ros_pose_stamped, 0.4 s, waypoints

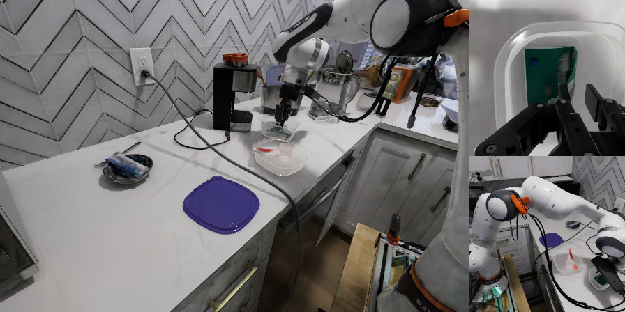R 528 -338 46, 0 31 -95, -5 95 31, 23. Camera 210 435 408, 47 -70 -53, -81 -59 6
pose: {position: {x: 0.5279, y: -0.3378, z: 0.0462}, orientation: {x: -0.023, y: 0.987, z: 0.157, w: 0.006}}
gripper: {position: 0.0234}

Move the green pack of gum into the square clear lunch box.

pose: {position: {x: 0.5333, y: -0.3410, z: 0.0414}, orientation: {x: -0.023, y: 0.986, z: 0.165, w: -0.006}}
gripper: {position: 0.0238}
